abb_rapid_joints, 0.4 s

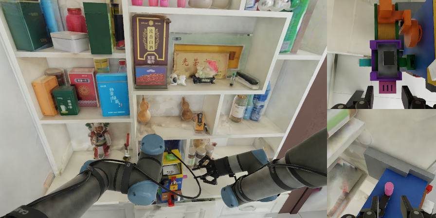R joints -75 -110 -135 14 134 102, 475 -122 124, 25 78 -58, -86 -9 -50, 34. L joints -103 -81 -129 -51 93 -19, 380 96 148, 20 0 -98, 10 -99 2, 42. Camera -95 108 817, 86 -9 -50, -8 -100 3
T_ROB_R: MoveAbsJ [-74.9,-109.7,-135.5,14.4,134.1,101.6], vmax, fine, tool0;
T_ROB_R: g_MoveTo 33.7;
T_ROB_L: MoveAbsJ [-102.8,-80.8,-128.9,-50.8,93.0,-18.6], vmax, fine, tool0;
T_ROB_L: g_MoveTo 41.8;

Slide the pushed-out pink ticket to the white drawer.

T_ROB_R: g_MoveTo 34.2;
T_ROB_L: MoveAbsJ [-102.8,-81.4,-129.3,-49.8,93.0,-18.6], vmax, fine, tool0;
T_ROB_L: g_MoveTo 42.2;
